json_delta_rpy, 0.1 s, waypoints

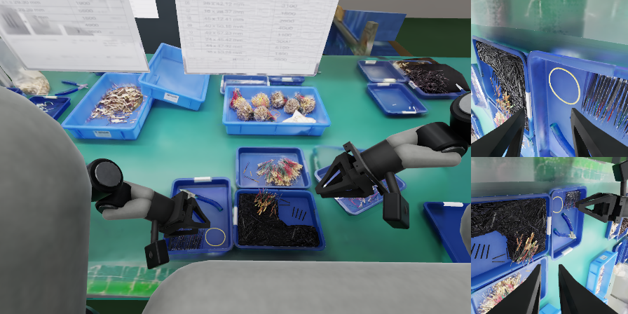R 319 -114 196, -6 69 -72, -1 72 69, 16. L 307 137 64, -1 -71 -71, 0 71 -71, 41. Base. Camera 62 58 568, 68 0 -74, 1 -100 1

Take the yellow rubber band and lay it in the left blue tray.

{"right": {"position": {"x": 0.0, "y": 0.0, "z": 0.2}, "rotation": {"roll": 0.0, "pitch": 0.3, "yaw": 0.0}, "grip": 0.18}, "left": {"position": {"x": 0.3, "y": 30.4, "z": 29.9}, "rotation": {"roll": -0.1, "pitch": -0.5, "yaw": 0.7}, "grip": 0.47}, "base": {"forward": 0.0, "left": 0.0, "turn_left": 0.1}}
